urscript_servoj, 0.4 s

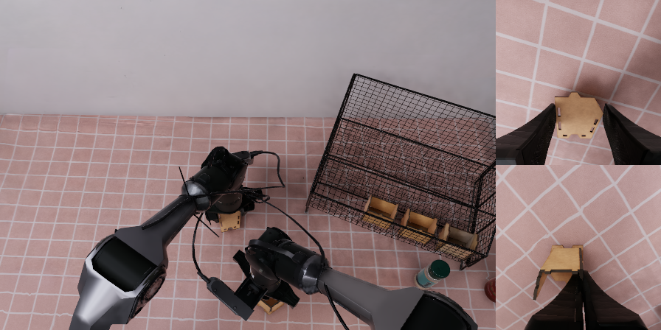R joints 49 107 -68 2 54 -92, 213 -28 50, -1 0 -100, 64 77 -1, 2. L joints -34 131 -104 -2 66 -48, 382 44 29, 0 0 -100, 25 -97 0, 50. Camera 18 8 939, 47 0 -88, 0 -100 1
servoj([0.8508, 1.8739, -1.1913, 0.0356, 0.9506, -1.6062]) # right
rq_move(250) # right
servoj([-0.5917, 2.2814, -1.8145, -0.0265, 1.1493, -0.8304]) # left
rq_move(126) # left

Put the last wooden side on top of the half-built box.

servoj([0.8582, 1.8646, -1.1878, 0.0201, 0.9553, -1.5812]) # right
rq_move(255) # right
servoj([-0.5933, 2.2662, -1.8229, -0.0144, 1.1589, -0.8374]) # left
rq_move(154) # left
